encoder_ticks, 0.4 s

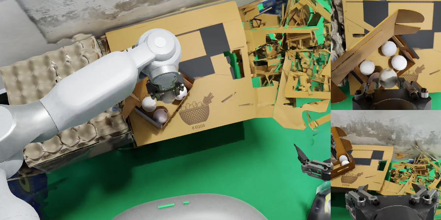R joints -111 78 72 136 15 -36 -41, 298 -336 381, 78 21 -60, 25 -97 -1, 97. L joints -10 -71 60 -77 -161 20 -76, 471 -15 267, -3 -7 -100, 15 -99 6, 38. Camera 153 32 1382, 25 -3 -97, -12 -99 0
788,2934,2871,3595,2219,1642,1577,97,1933,1243,2732,1166,216,2278,1187,38

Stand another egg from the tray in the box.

788,2934,2871,3595,2219,1642,1577,97,1935,1240,2727,1173,222,2270,1187,31
